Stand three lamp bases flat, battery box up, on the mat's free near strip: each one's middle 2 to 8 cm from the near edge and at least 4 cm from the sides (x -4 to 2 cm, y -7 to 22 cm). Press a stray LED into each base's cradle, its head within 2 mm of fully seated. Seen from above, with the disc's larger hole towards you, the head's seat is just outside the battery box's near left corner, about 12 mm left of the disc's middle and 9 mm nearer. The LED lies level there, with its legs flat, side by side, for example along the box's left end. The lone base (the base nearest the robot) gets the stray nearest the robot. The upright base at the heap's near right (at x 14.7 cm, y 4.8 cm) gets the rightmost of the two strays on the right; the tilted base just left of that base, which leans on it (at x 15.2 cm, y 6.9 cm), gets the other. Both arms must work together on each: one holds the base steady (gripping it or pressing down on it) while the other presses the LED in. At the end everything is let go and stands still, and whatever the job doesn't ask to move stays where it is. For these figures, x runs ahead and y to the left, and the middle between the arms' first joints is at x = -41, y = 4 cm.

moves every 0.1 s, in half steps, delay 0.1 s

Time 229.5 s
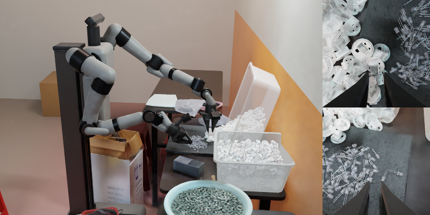C519 R533691664580560509510502400014e412665654 L560690693500598481401498487020e487611743

R509496493 L505494485
R511494491 L505494485
R511496491500504498500 L507494485
R511494493 L506494483
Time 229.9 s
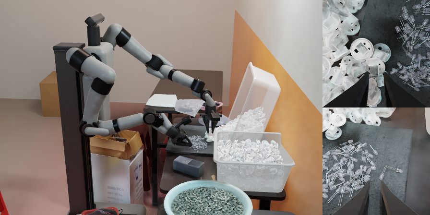C519 R533694664579561508508503400014e413665654 L559692693500598481401498487020e487612743

R510490495 L506492483
R509492491 L506486481
R511494493 L506484483
R512496495 L506484483
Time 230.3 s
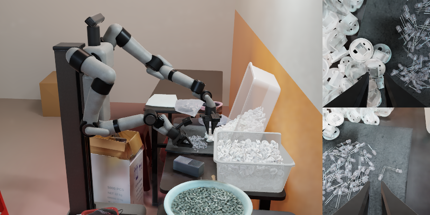C519 R534695663579561508507503400014e413665655 L559693693500598481401497487020e487612742

R514492497 L506484483
R514490495 L506484483
R513486493 L505486485
R512484495 L503490490
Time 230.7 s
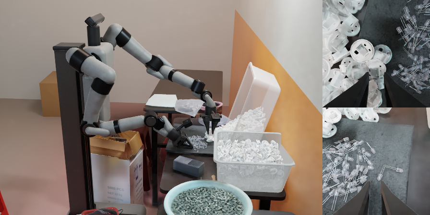C519 R534697663579561508507503400014e413665655 L560692693500598480401498488020e487612742

R510484495 L503494494
R510484497 L502498498
R510484497
R508486497
